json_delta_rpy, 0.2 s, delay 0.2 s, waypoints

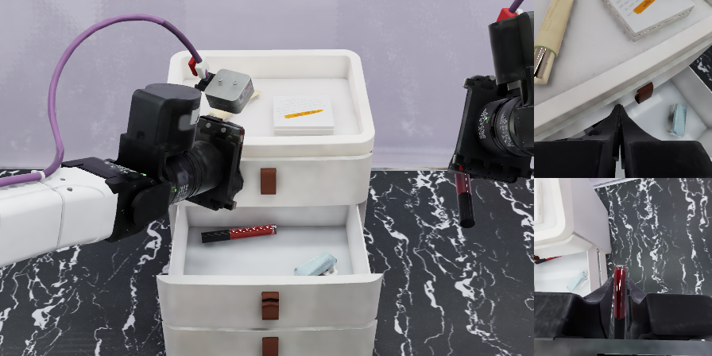R 394 -225 279, 81 3 -58, -9 -98 -18, 15. L 456 37 208, 81 -47 -36, -50 -87 2, 0. Camera -241 5 737, 80 -1 -60, 0 -100 1

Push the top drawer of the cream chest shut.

{"right": {"position": {"x": 0.7, "y": -0.6, "z": -0.2}, "rotation": {"roll": -0.6, "pitch": 0.1, "yaw": 0.3}, "grip": 0.09}, "left": {"position": {"x": 11.1, "y": -1.5, "z": -1.4}, "rotation": {"roll": 0.5, "pitch": -0.9, "yaw": -0.4}}}
